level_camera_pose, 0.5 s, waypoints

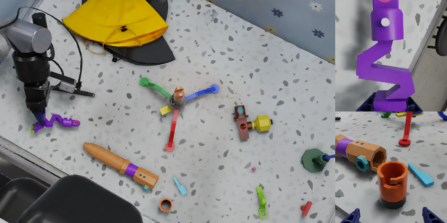R 0 1267 -97, -12 27 96, 99 0 12, 64. L -364 1252 208, 4 74 -67, 9 -67 -74, 28. Camera 1317, 0 98 18, 100 0 0
R500817226488527596599500512064 L409813302504574433509433426028

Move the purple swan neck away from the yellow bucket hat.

L408818301503573432510432427000
